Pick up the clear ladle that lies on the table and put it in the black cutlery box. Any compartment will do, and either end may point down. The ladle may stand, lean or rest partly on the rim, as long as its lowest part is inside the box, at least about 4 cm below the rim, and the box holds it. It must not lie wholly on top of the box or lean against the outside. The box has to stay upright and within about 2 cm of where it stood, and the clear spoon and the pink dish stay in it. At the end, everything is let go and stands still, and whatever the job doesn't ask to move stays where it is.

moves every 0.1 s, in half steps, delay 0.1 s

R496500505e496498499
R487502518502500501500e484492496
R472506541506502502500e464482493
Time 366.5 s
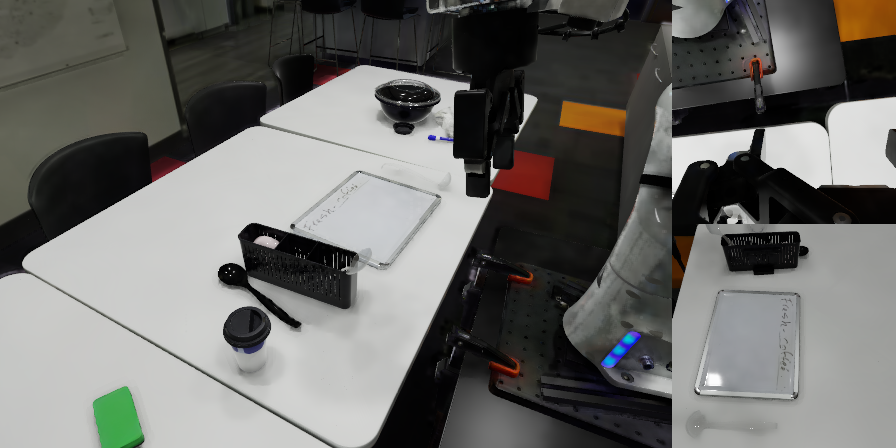C537 R540560347514596477443489418087e647479340

R452512570510502502500e438470489
R436516602513500501500e410458489
R420522630515498499500e378448494
R409530656516496498500e352442506
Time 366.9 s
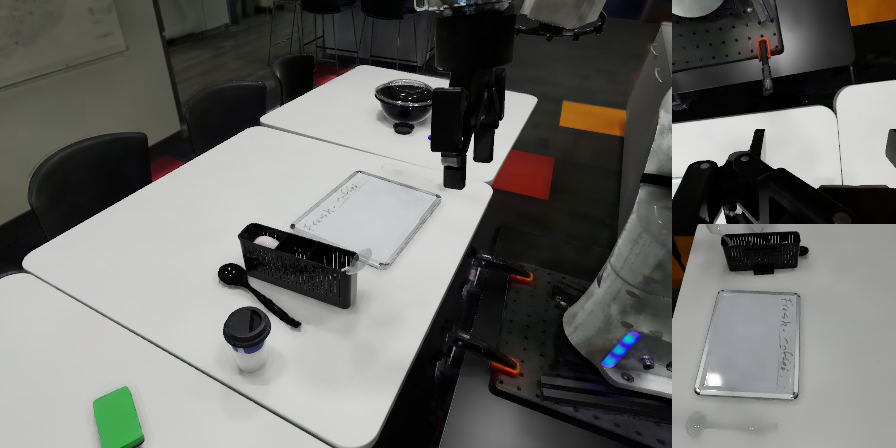C537 R535562356511598481442491419087e641476339

R404540680516494498500e330442525
R404552701514492497500e316448550
R409564722512490496500e309456579
R417578740508488497500e310470612
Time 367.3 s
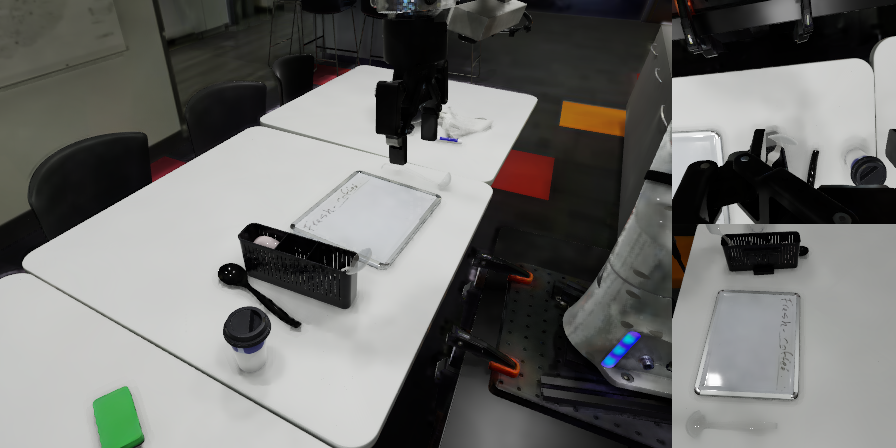C537 R522569385510599491443499418087e620469343

R430594758505486498500e319486645
R449572686501488498500e368496621
R458586694500486500500e384512642
R470598709500484504500e405528661
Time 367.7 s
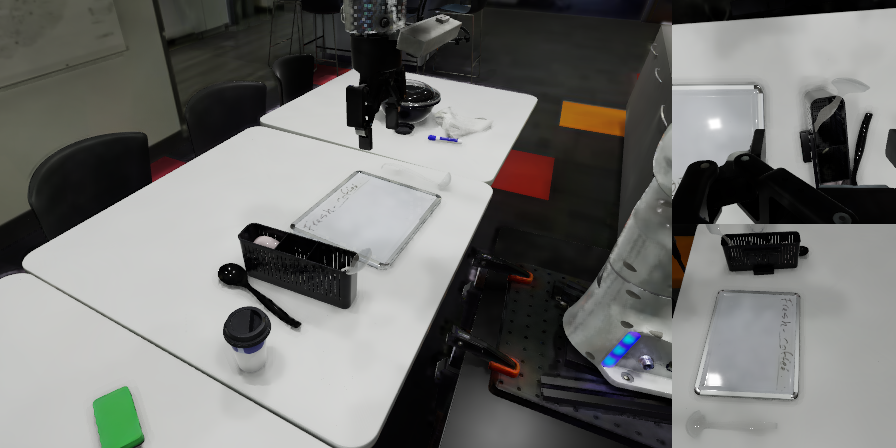C537 R516582418511599494446501416087e599467359

R488616746502482511500e421548686
R498592692501486509500e445542650
R513610706499488513500e467560671
R526624718499486519500e495578688
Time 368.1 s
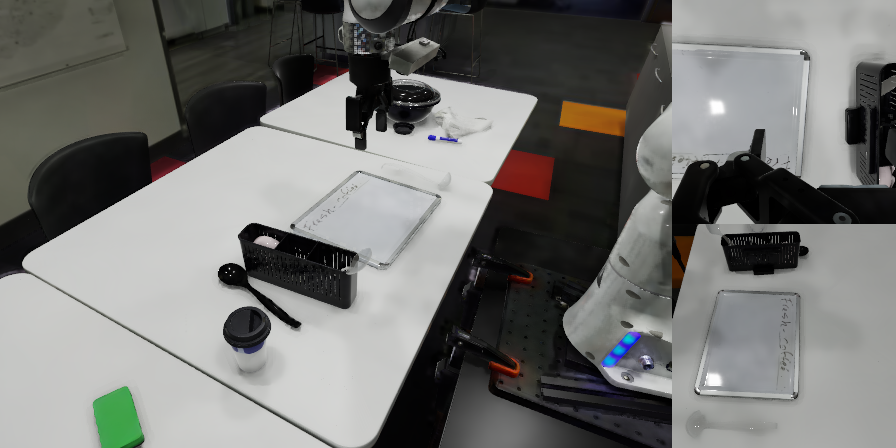C537 R517595444508600496450501413087e590471377

R545640735501486526500e523600704
R532610675500490522500e524584657
R545618675501492526500e548598655
R554618673506492530500e570612647
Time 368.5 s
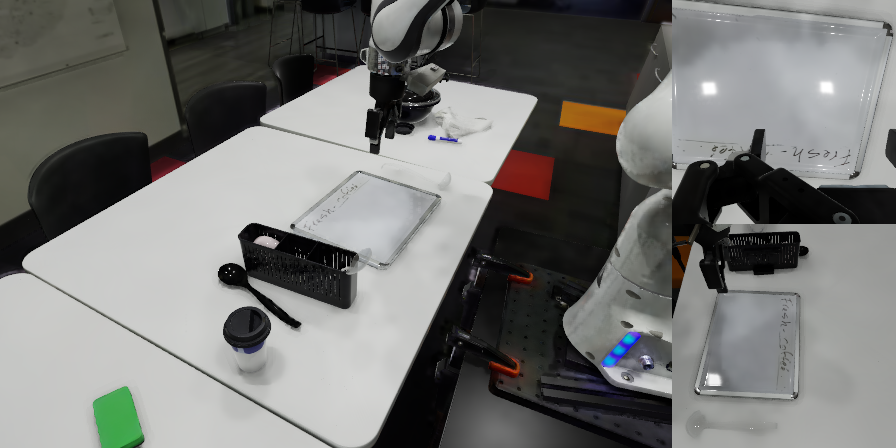C537 R528615476497600497454496411087e594483403

R576622687511494534500e596628641
R605628692514498535500e621642632
R618628684516502536500e634652615
R619620665519504535500e637654591
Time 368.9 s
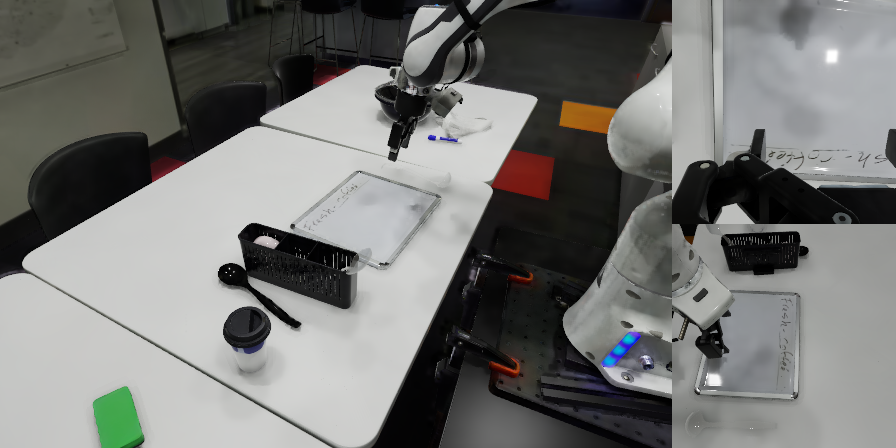C537 R541630498485599502456495411087e605497418

R612606645521506534500e631648567
R602588626523506530500e618636543
R590570607522508526500e601620526
R576552587522506521500e582600514
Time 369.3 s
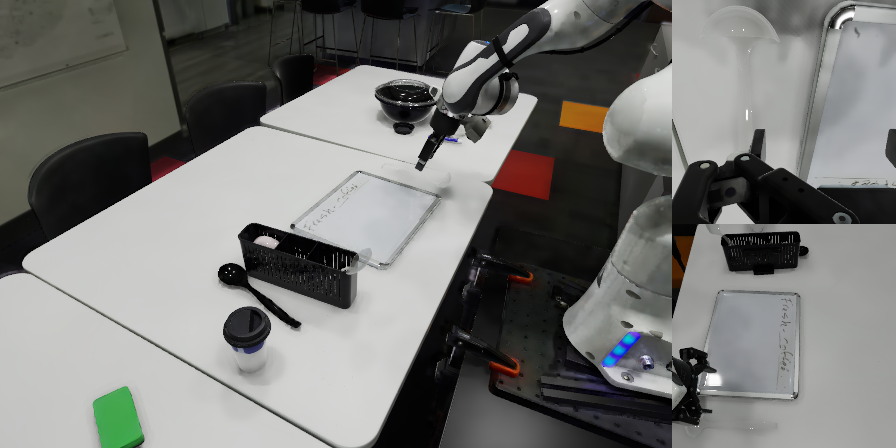C537 R564649518470595513452496413087e625517428

R557536569518506515500e562578506
R532520551515502512500e542556503
R510506536510500508500e520534503
R497498525507498505500
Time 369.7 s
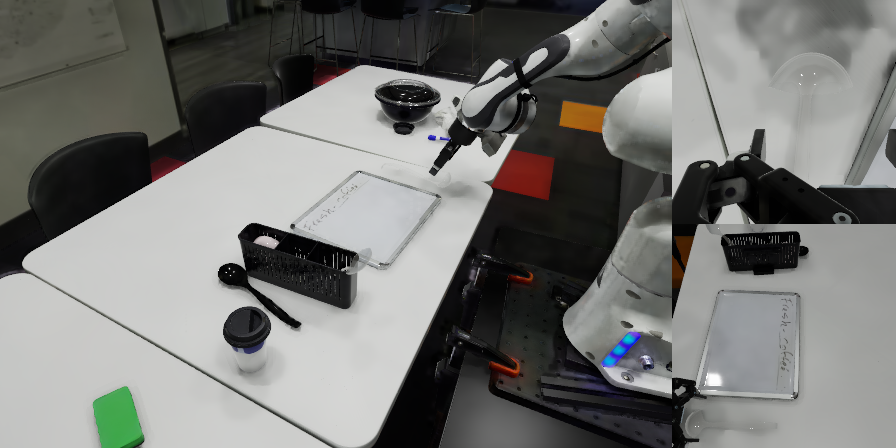C537 R573654524465592519448498414087e634526429

R491494518506496502500
R492492516506496500500
R495494513
R498496512
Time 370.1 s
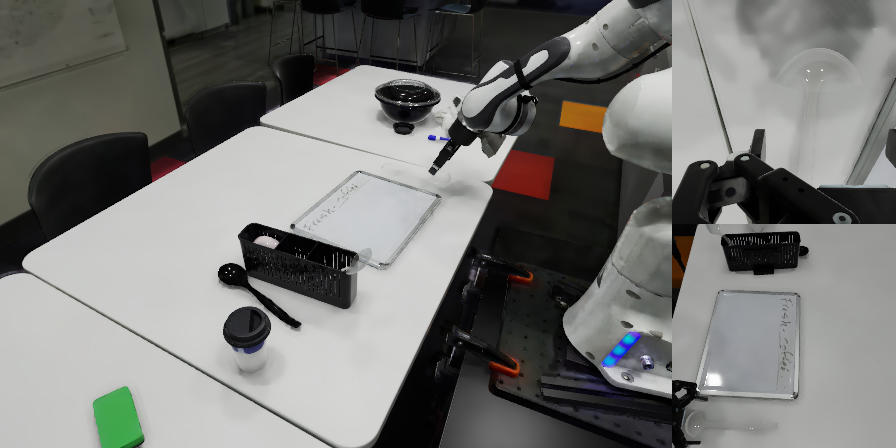C537 R572654526464591520449498414087e635527429

R498496510
R499498508
R498500506
hold
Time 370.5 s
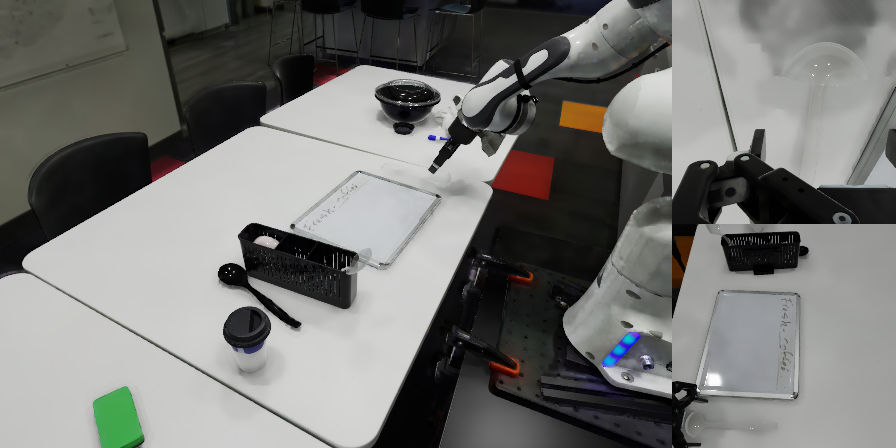C537 R572653527464591521450500414087e635528429

hold
hold
hold
hold
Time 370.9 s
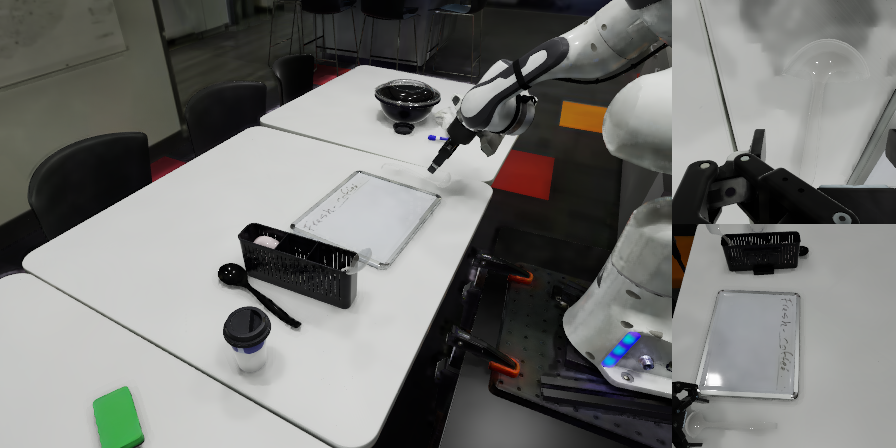C537 R572653527463591521450500413087e634528430

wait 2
R485514507498502499460
R468528516498502499460
R457544522498504499460
R454556525498504499469
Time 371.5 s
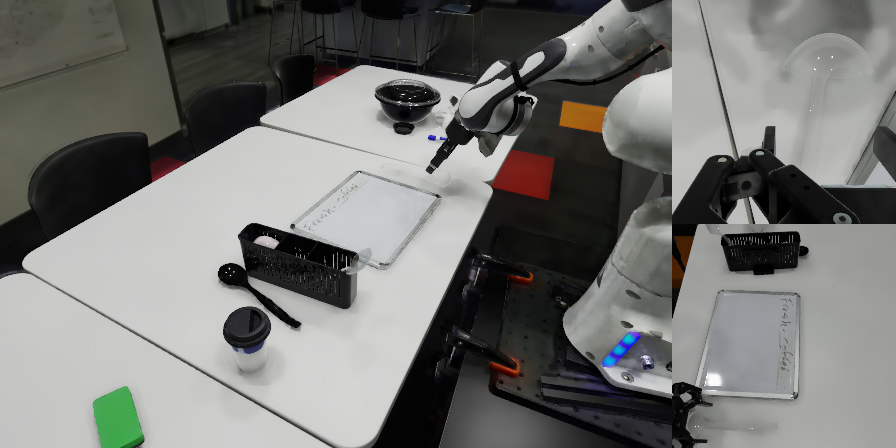C537 R570655528463590521450500413068e633530430

R464556523498506499479
R477550521498506499489
R491536518498506499500
R499524515498506499500
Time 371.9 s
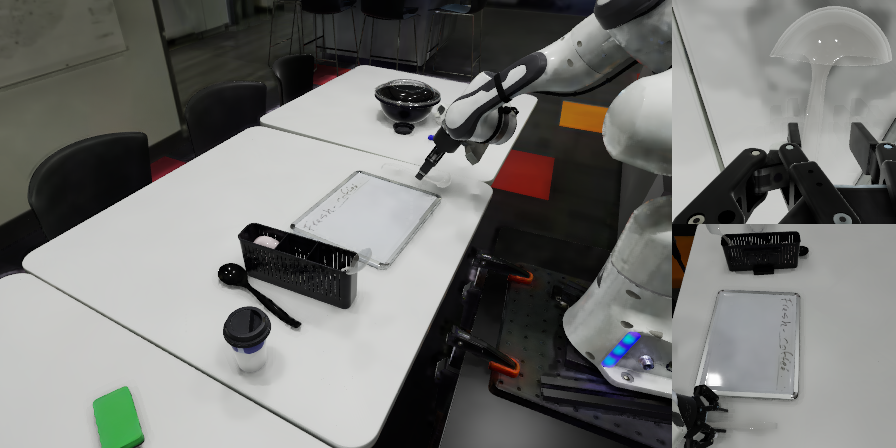C537 R563663530463591521451500413041e628537433

R502516511498506499500
R503510508
R502508505
R503504503
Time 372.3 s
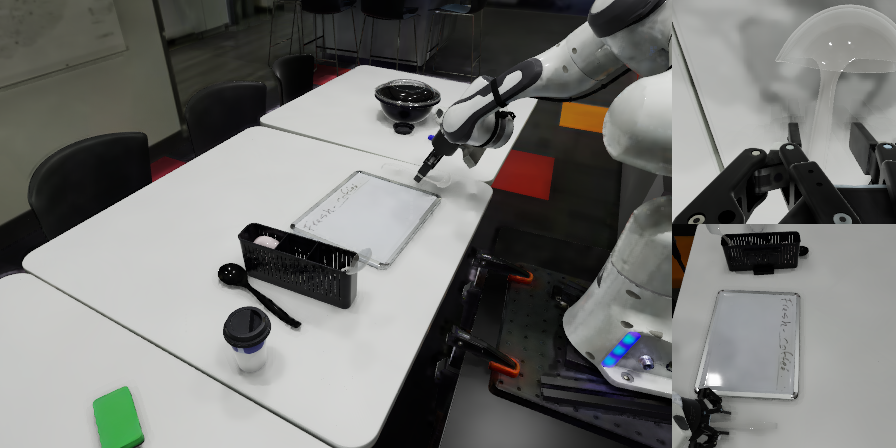C537 R563664531463590521450500413041e627539434

R504504501
R504504501
R504504501499504497460
R502502501498504499460
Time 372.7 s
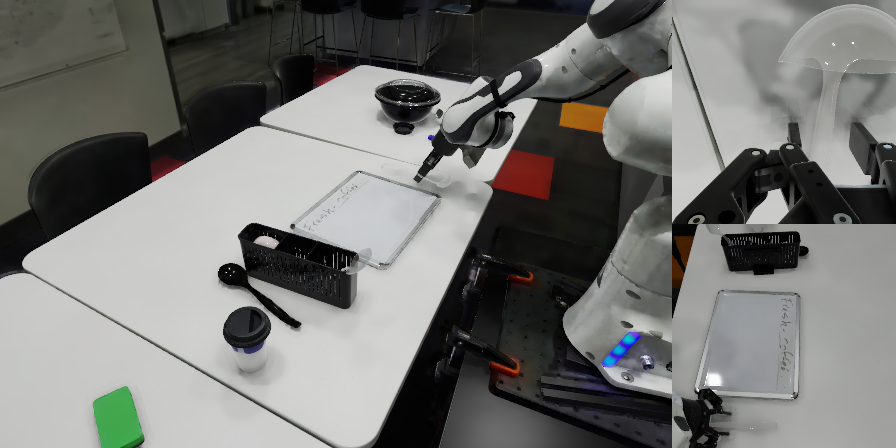C537 R563665532463590522450500413040e627540434

R500500500498502499462
R500498500498502499472
R501498498500502500483
R503500499500502500486
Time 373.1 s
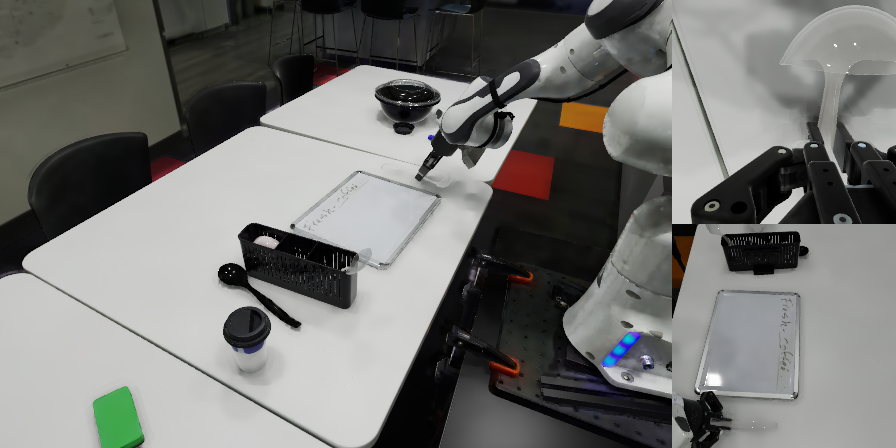C537 R563665532464591522449500414014e626540434

R501500498500500500486
R503500499500500500486
R501500498
R501500498
R501498498
R501498498
R503486497
R503472497
R509438493
R515404489
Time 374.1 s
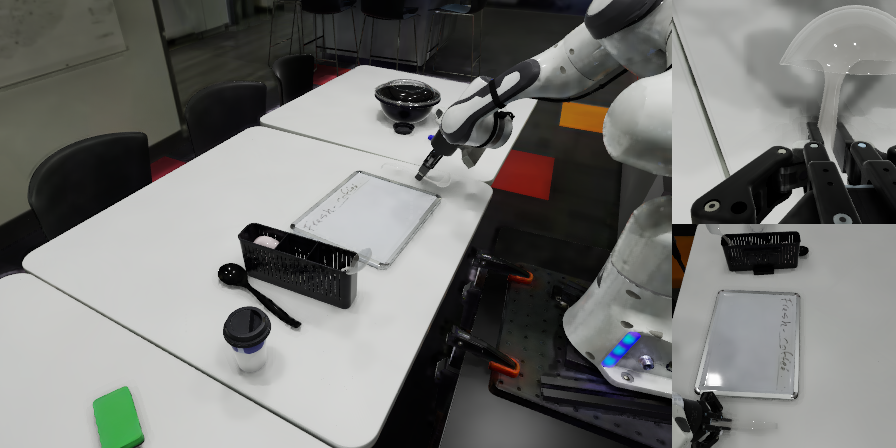C537 R563664532464591522449500414014e626538434

R526370478
R533348463
R529380458494498500490
R522422455492496499490
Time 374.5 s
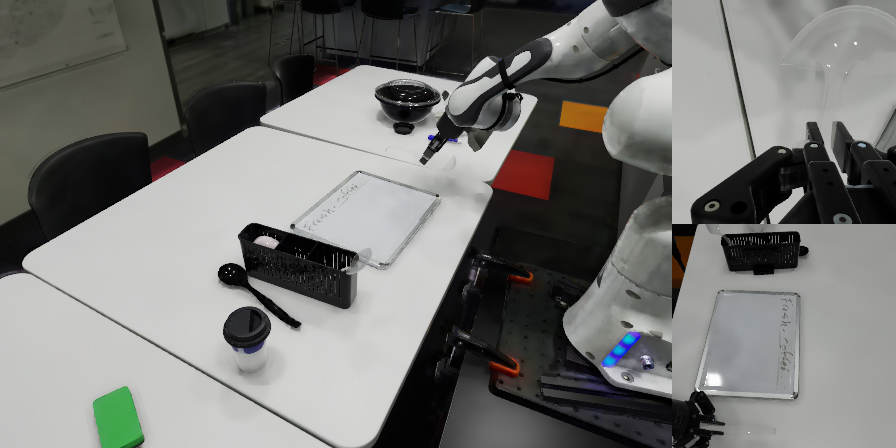C537 R567647534464590525447503415014e629529431

R508462456492496499490
R496486464493496502490
R492492471495498502490
R493490478
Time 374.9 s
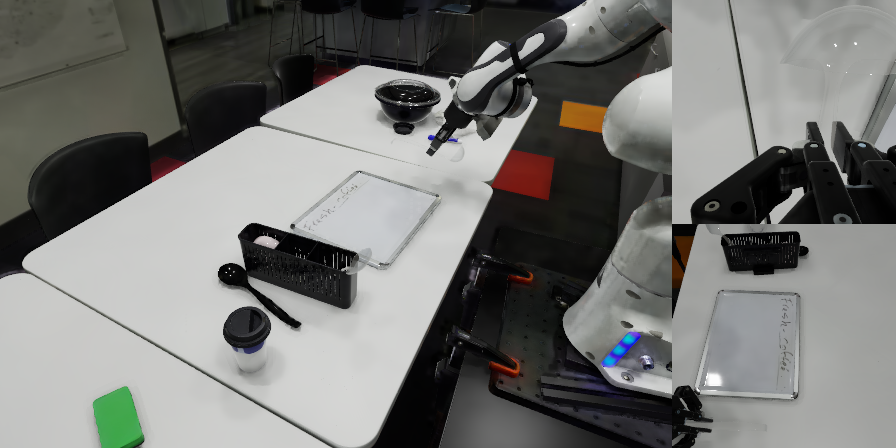C537 R569644531465591523448502414014e632522429

R497488486
R499486491
R502488494
R503494499
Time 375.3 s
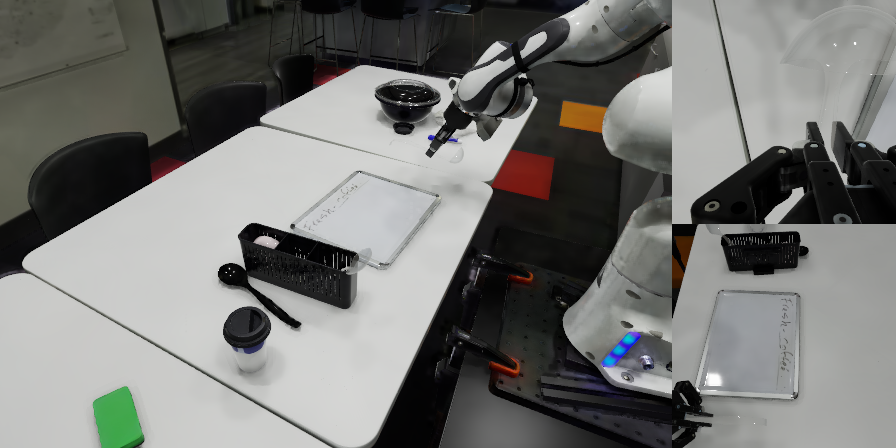C537 R568643529463590522448500414014e633522428

hold
hold
hold
R497504501
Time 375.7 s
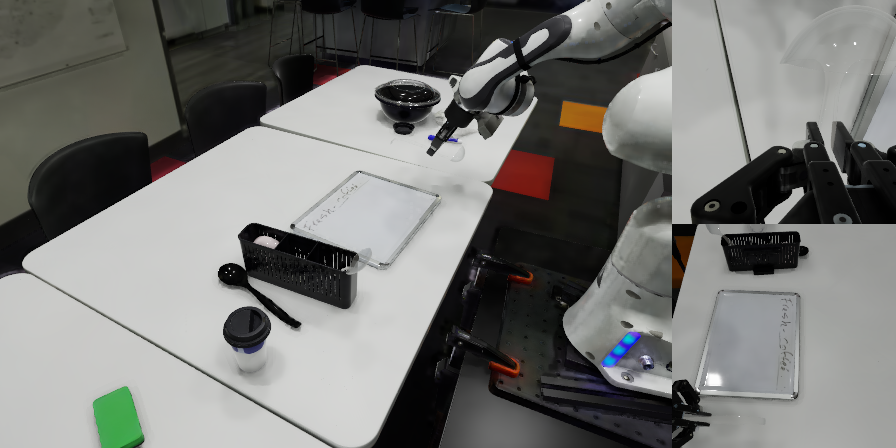C537 R568642528464591522449500414014e632520428

R499502502
R499502504
R499502504
R499502504
R499502504
R499502504
R491502501498498499490e495502502
R471502491493498497490e483500506
R440502477485496494490e462496511
R404496459478494491490e439488515
R370490442471492487490e413480516
R346480420467490481490e392472513
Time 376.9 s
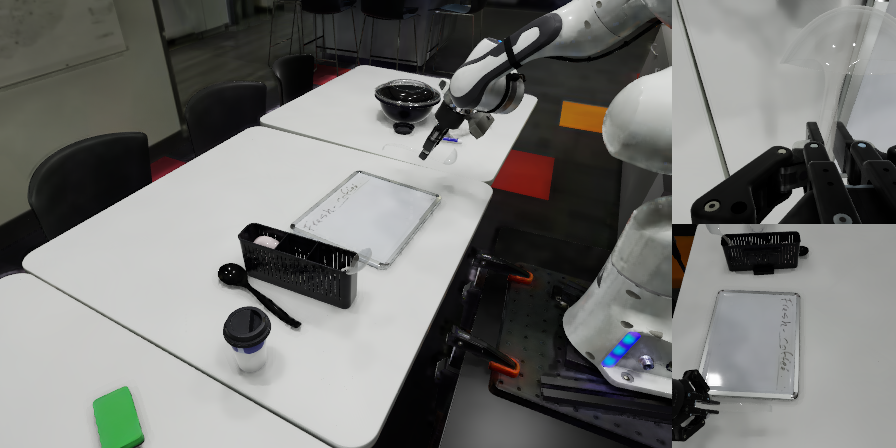C537 R560643523465593513451494413014e628520429

R332470397463490473490e373466507
R327458376462490466490e360460498
R328448355462490460490e351458486
R335436337465490452490e345456473
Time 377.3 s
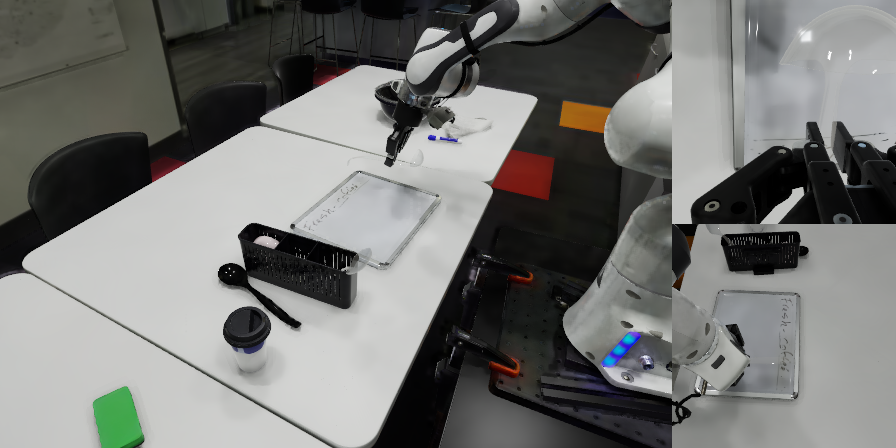C537 R532640506476597491455481413014e610516430

R348424320469490447490e344454460
R364414307475490443490e347456446
R381402301480490441490e354456434
R400394297486492441490e364458425
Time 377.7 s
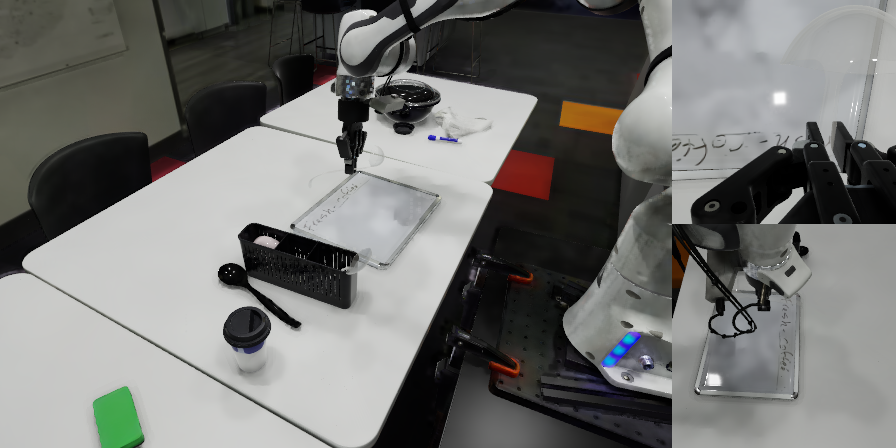C537 R503627470505595471455476414014e585509424

R420388300492492441490e376460416
R439386306498492444490e390464413
R458386319501492447490e405468412
R472392337505492453490e421474416
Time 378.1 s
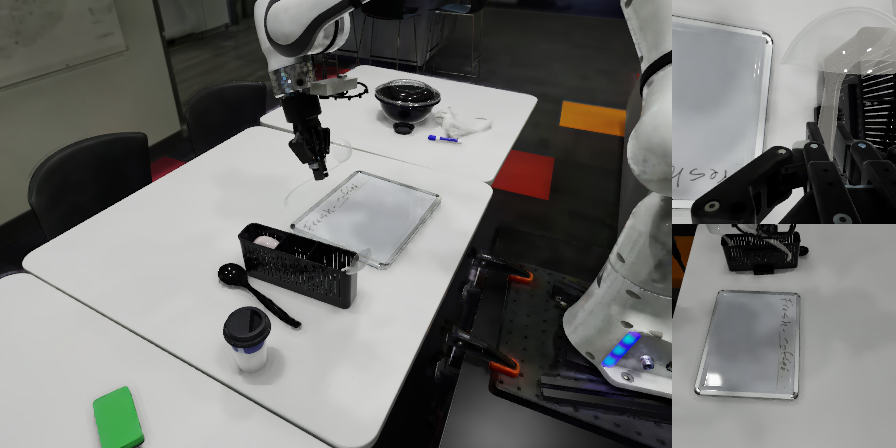C537 R489609436534588468455485412014e568504411

R486402362507492458490e436478426
R495418389509494465490e451484437
R501438419508496473490e465490452
R504460455505500482490e477494470
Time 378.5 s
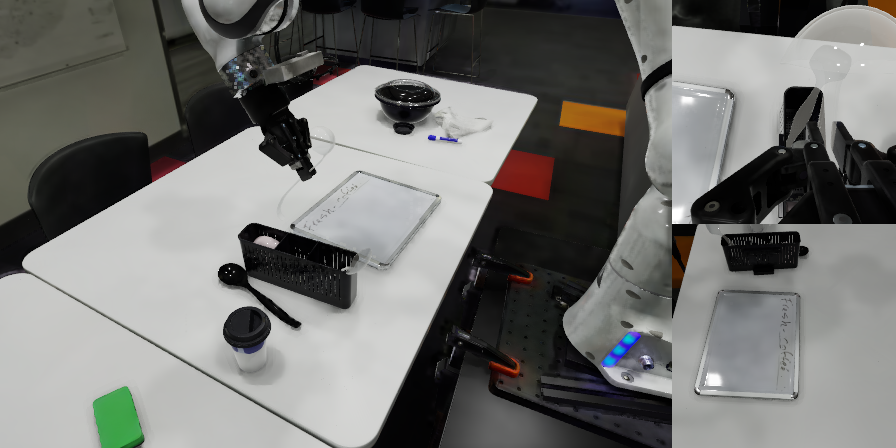C537 R487596415551581473458496409014e559500402

R505482487502502490490e488500487
R505496508501504496490
R506504517
R505504515
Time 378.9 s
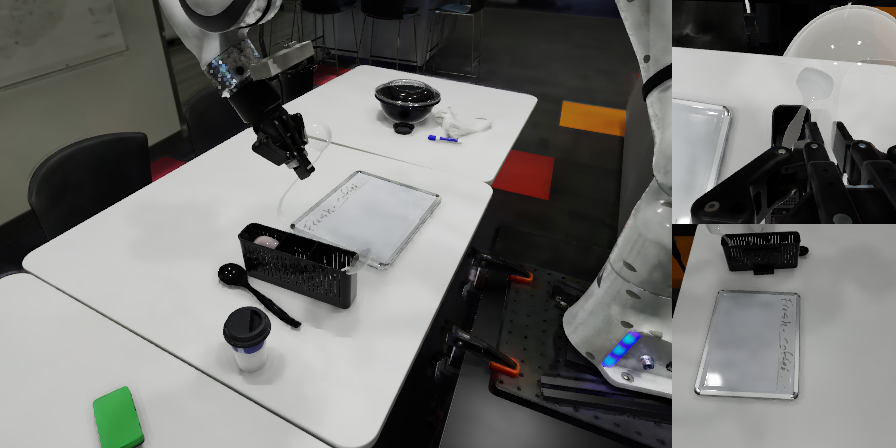C537 R487592410556579475459500409014e557499398

R502504511
R501502509
R502502507
R500502504
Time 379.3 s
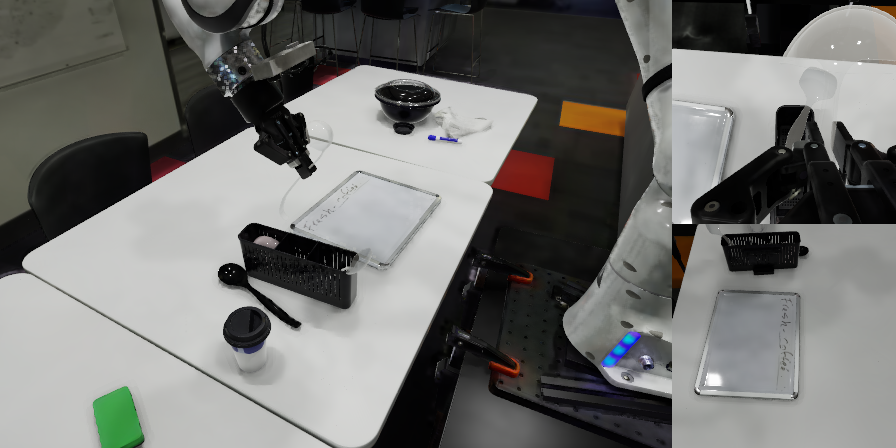C537 R487592411556579474458500409014e557499398

hold
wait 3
R509530499
R518558498
R523570496
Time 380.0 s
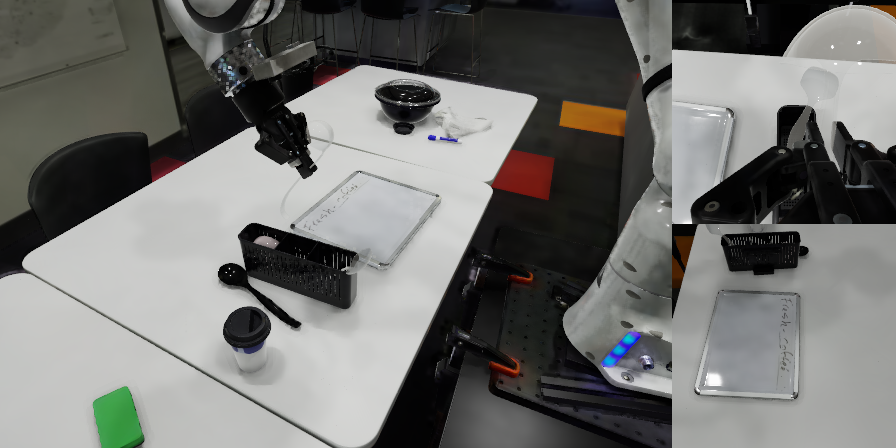C537 R488594412556579474457500409014e557499398

R523588496
R519598496
R511596498
R506604502
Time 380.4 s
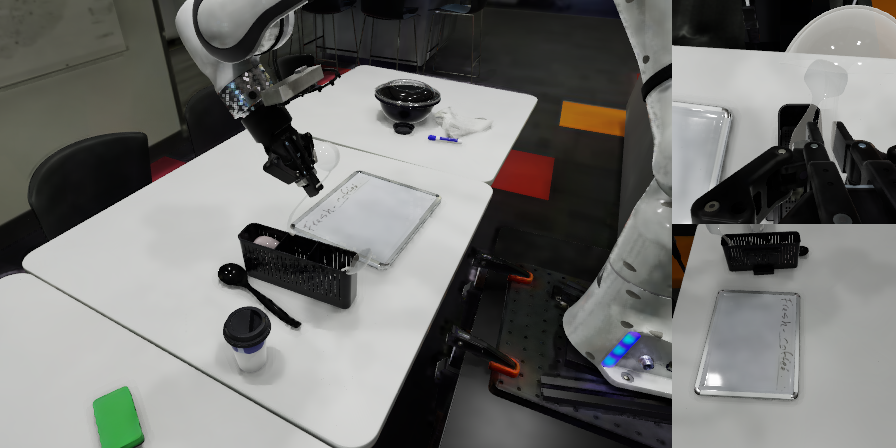C537 R490603411556579473457500410014e557500399

R500608504
R497592507
R493594506
R492598505
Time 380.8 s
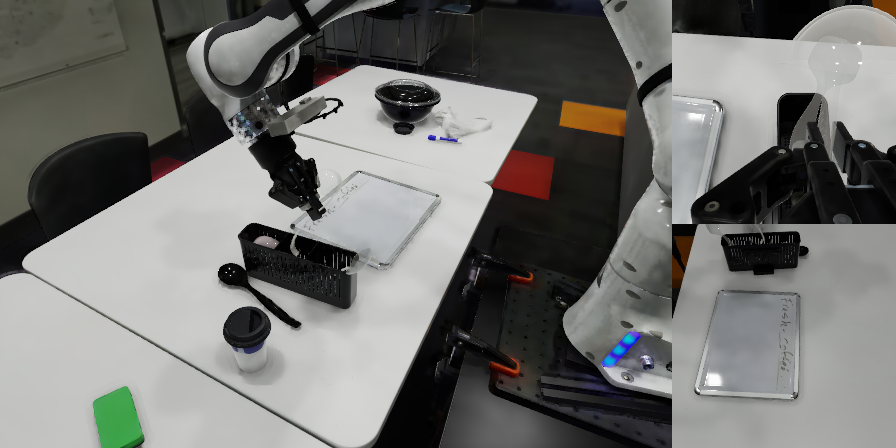C537 R491617411555578472457498410014e554506402

R489592506
R487586506
R485568505
R485554507
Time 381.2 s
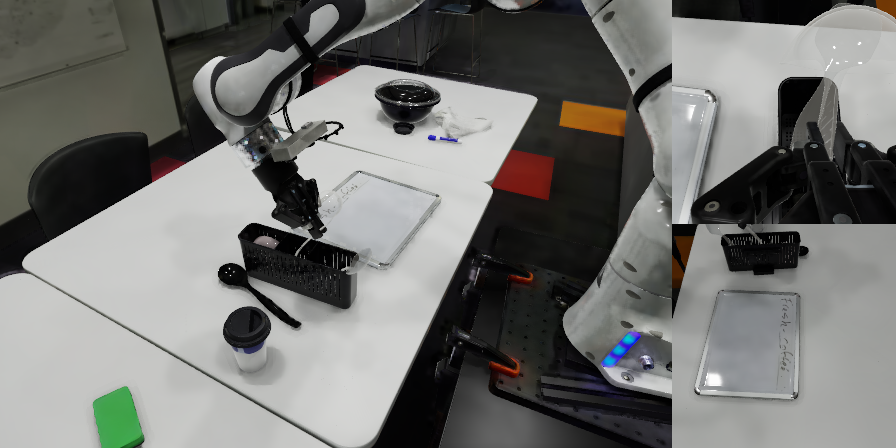C537 R492628411556578472457498410014e552510404

R485538507
R487526506
R489520506
R489518506
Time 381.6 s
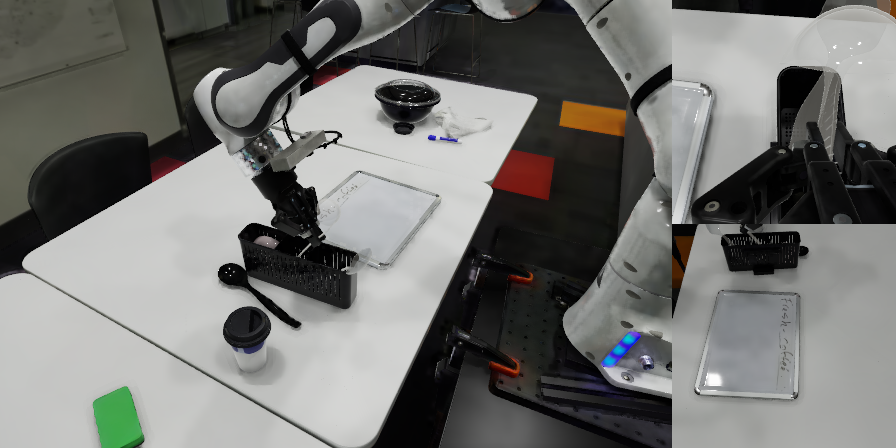C537 R491630411556578472457498410014e551513404

R492518505
R492518505
R493516502503498499528
R494512500501498498528
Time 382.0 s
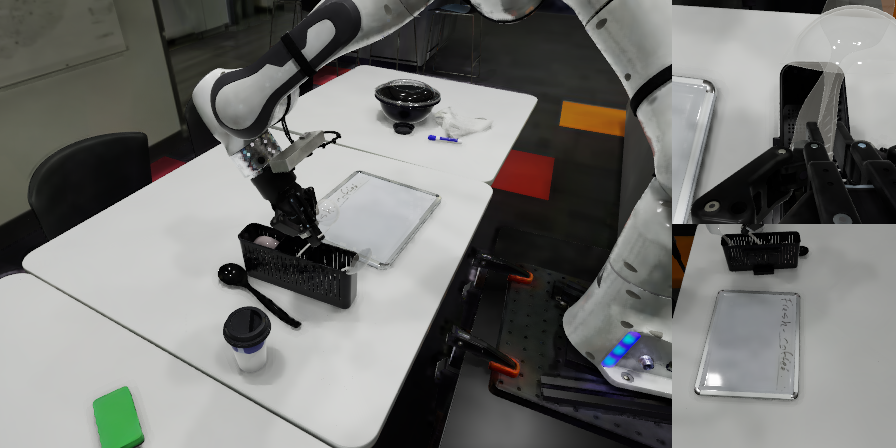C537 R490632412556579474458500409014e551514404

R496508500500500500527
R497502501500500500518
R500496500500500500508
R502494501
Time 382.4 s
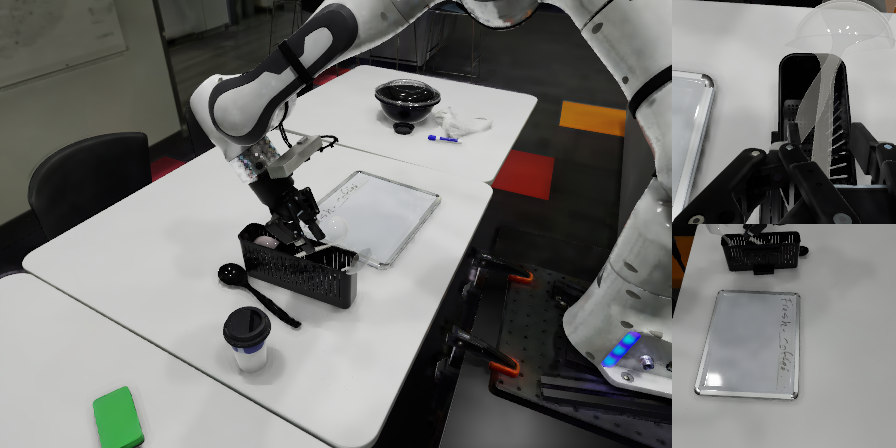C537 R489633412556579474458500409042e550515404

R503494499
R503494497
R503496497
R503496497
R505496498
R505496498
R499486502501500503540
R492478505502500505540
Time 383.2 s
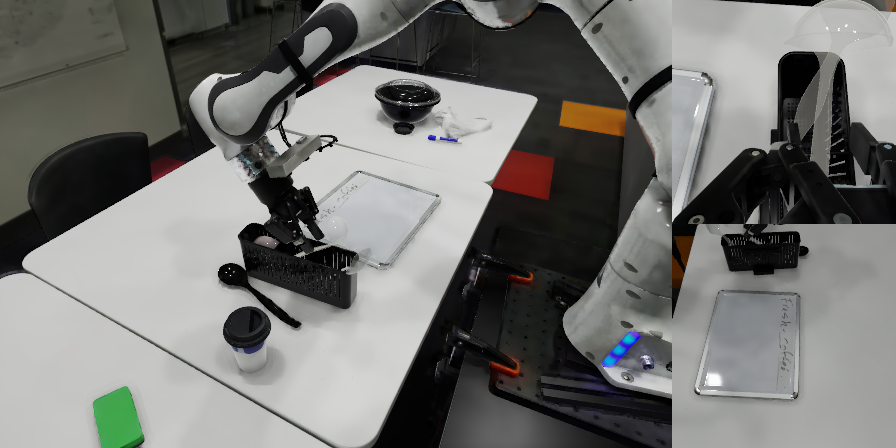C537 R489633412556579474458500409043e550515404

R478460513508500518540
R469444520513500527532
R464426523518500537523
R468414522521500540513
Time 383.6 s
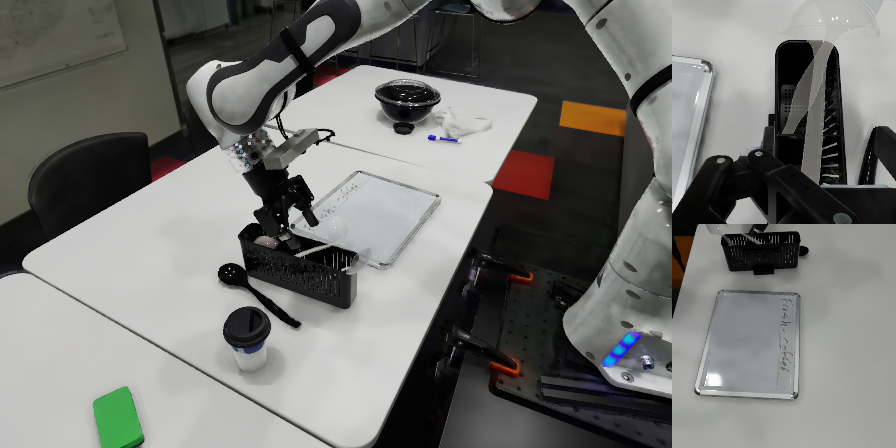C537 R484629413549584476458499409079e552511404

R480410518519500539500
R491412514521500536500
R506440507514500525500
R515466501510500514500
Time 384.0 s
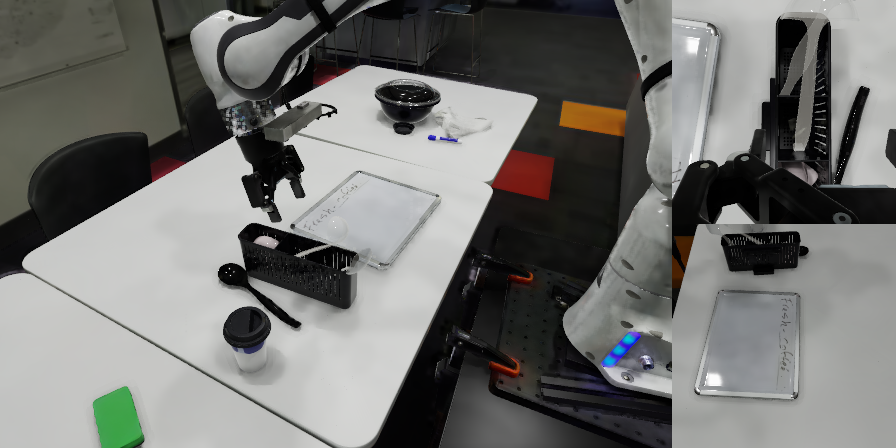C537 R478616417533593484458499409087e559500402

R517490496503500508500
R511502494
R507506494
R505504498
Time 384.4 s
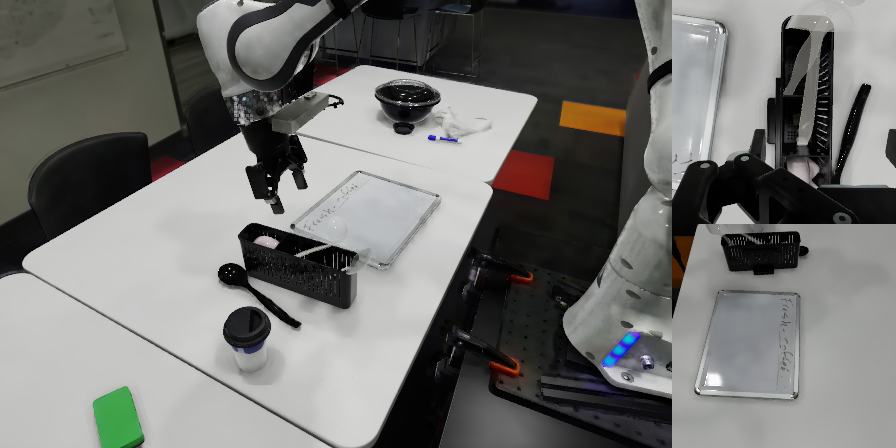C537 R479614417530595487459501409087e563494399

R504498500
R503494499
R501492498
R499494497
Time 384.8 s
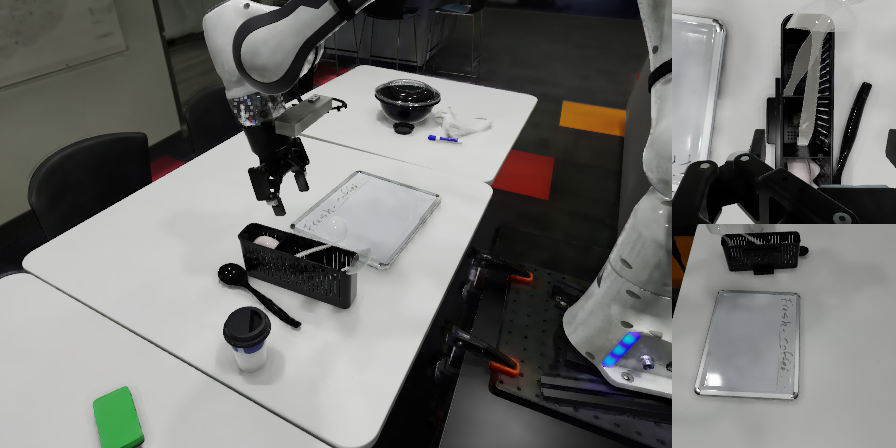C537 R480614417528595487458500409087e564494399

hold
hold
hold
hold
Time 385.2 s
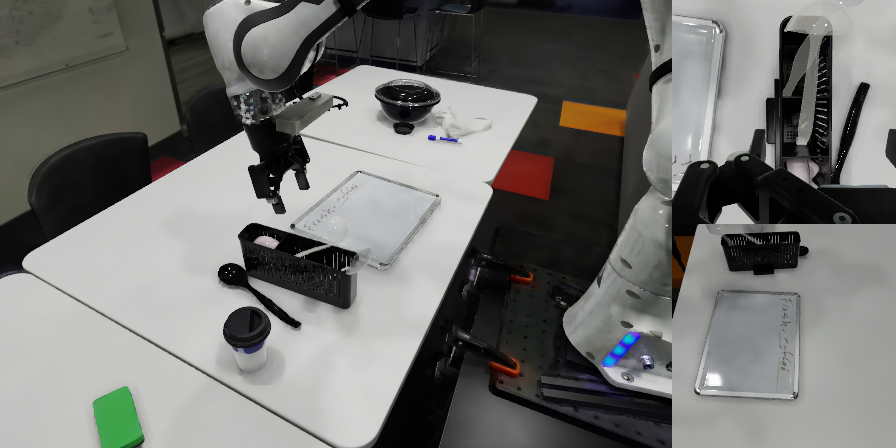C537 R480613417528595487458500409087e564493399

hold
hold
hold
hold
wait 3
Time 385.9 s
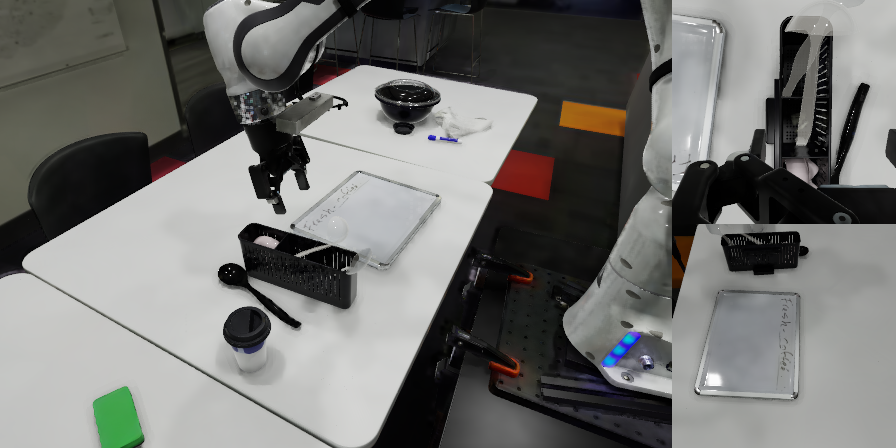C537 R480613417528595487458500409087e564493399

hold
hold
hold
hold
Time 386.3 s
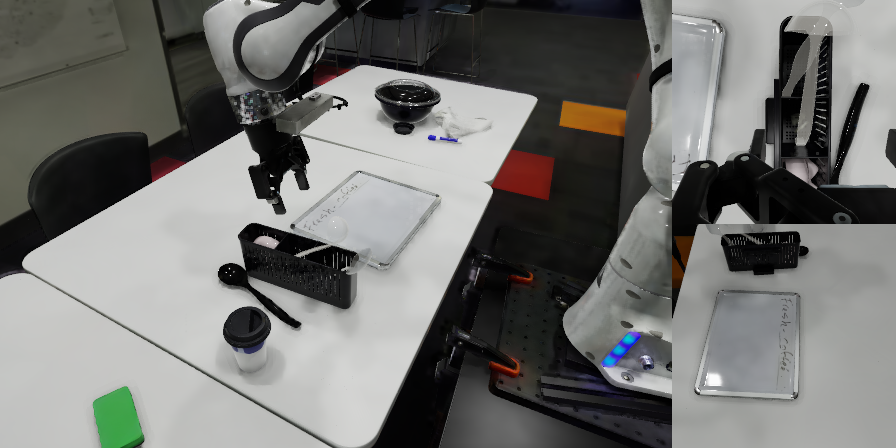C537 R480613416528595487458500409087e564493399

hold
hold
hold
hold
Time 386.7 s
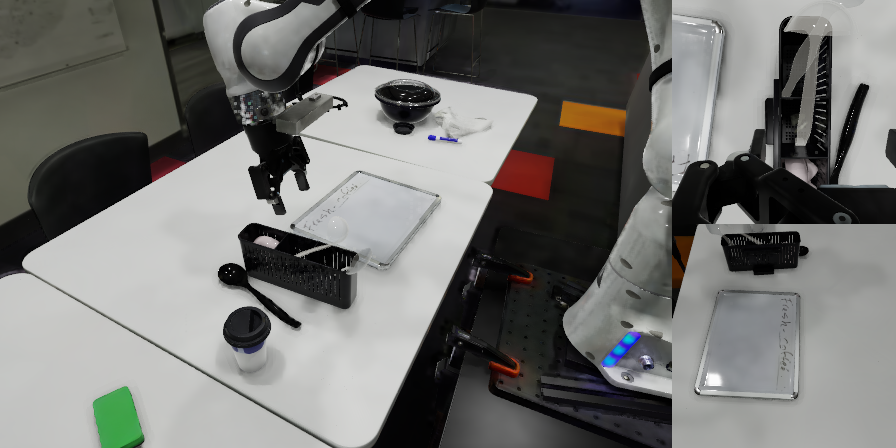C537 R480613416528595487458500409087e564493399

done
